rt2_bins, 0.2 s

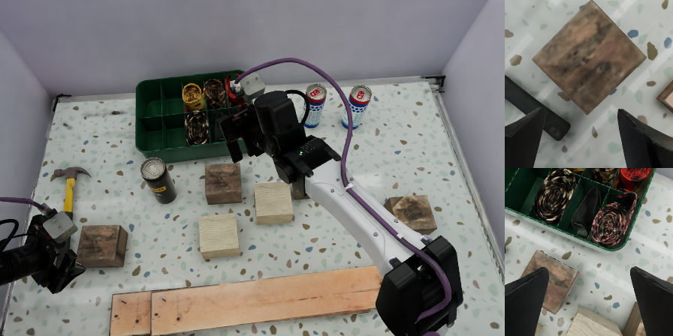R 502 23 190, 71 47 -51, 55 -83 0, 80. L 250 391 83, 52 -45 -72, -67 -75 -2, 71. Camera 49 -7 872, 47 2 -88, 2 -100 -1

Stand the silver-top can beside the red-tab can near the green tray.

0 110 166 129 128 128 146 13 128 128 128 128 128 128 46
